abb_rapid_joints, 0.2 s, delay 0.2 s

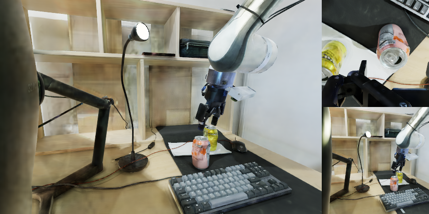R joints -13 17 24 -123 -6 151 -19, 609 121 172, 19 9 -98, -52 86 -2, 88. Camera 123 383 339, 97 -16 -16, -16 -99 0
MoveAbsJ [-13.1,17.0,23.8,-123.0,-5.8,150.7,-18.7], vmax, fine, tool0;
g_MoveTo 88.2;

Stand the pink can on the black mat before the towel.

MoveAbsJ [-14.9,17.3,25.4,-122.7,-3.7,149.8,-21.5], vmax, fine, tool0;
g_MoveTo 87.9;
